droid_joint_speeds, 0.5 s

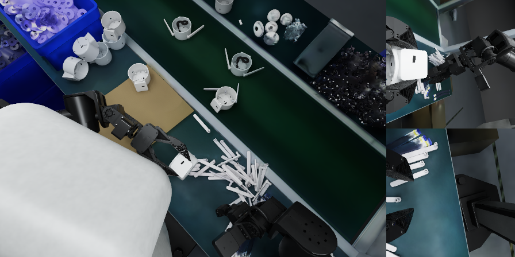R joints -80 -71 119 -125 19 -19 64, 164 -228 110, -32 9 -94, 26 96 1, 48. L joints 29 41 -15 -131 5 -4 -50, 206 -13 240, 7 -97 -24, -98 -2 -19, 51. Camera 181 -77 896, 20 17 -96, 66 -75 0

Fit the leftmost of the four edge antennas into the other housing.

[0.21, 0.28, -0.02, 0.38, 0.55, -0.60, -0.19, 0.45, 0.15, -0.13, 0.09, 0.37, -1.11, -1.18, 0.73, 0.64]
